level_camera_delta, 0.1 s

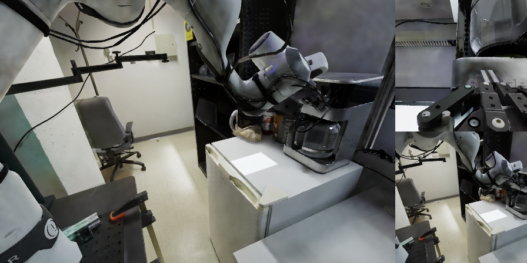R 417 194 555, 74 64 19, -27 2 96, 0. Camera 462, -3 42 91, 100 7 0

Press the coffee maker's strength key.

R469506529502501500501
